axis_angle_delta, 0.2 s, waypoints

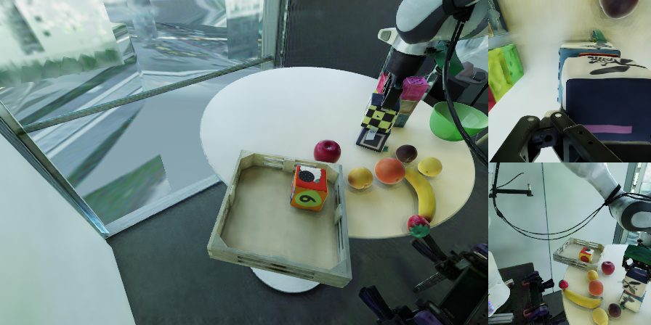R 589 -213 132, 0 1 -100, -53 85 1, 67. Camera 315 448 518, 58 -38 -72, -55 -84 0

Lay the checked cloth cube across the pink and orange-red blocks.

position: 0.0 0.0 0.0; rotation: -0.42 -0.89 0.18 0.1; gripper: 2.6
